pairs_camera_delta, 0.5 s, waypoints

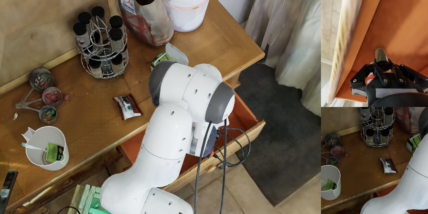R 170 106 1668, 9 27 96, -87 -45 21, 44. Camera 1384, 0 -42 -91

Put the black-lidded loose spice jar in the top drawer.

position x=+1 y=+0 z=+2 rotation rx=+0.0 ry=+0.0 rz=-0.1 grip=-21
